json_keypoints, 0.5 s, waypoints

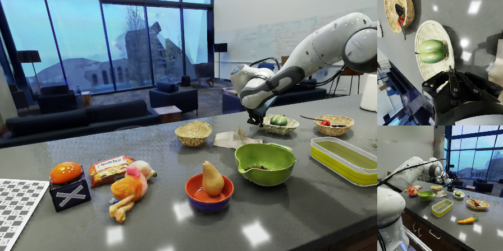R 783 -67 50, 11 -53 -84, -19 82 -54, 6. Camera -15 607 422, 89 -31 -34, -35 -94 -5
{"arm": {"points": [769.9, -4.0, 151.3, 785.8, -77.9, 57.3, 781.0, -56.7, 43.4]}}

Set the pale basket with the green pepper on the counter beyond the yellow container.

{"arm": {"points": [774.2, -6.0, 138.7, 791.7, -78.4, 44.1, 788.1, -61.9, 33.0]}}
